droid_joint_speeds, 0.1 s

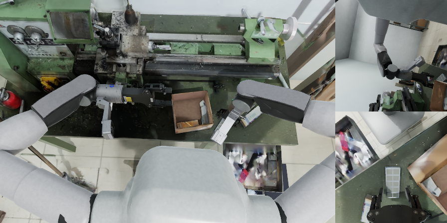R joints 101 51 -127 -112 -1 3 62, 332 -193 43, 0 0 -100, 56 83 0, 54. L joints -80 68 105 -105 16 -57 21, 326 50 304, -4 -100 6, -27 -5 -96, 54. Camera 61 39 971, 31 1 -95, 4 -100 0

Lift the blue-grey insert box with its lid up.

[0.00, 0.00, 0.00, 0.00, 0.00, 0.00, 0.00, 0.23, 0.18, 0.30, -0.12, -0.10, -0.40, 0.01, -0.10, 0.23]
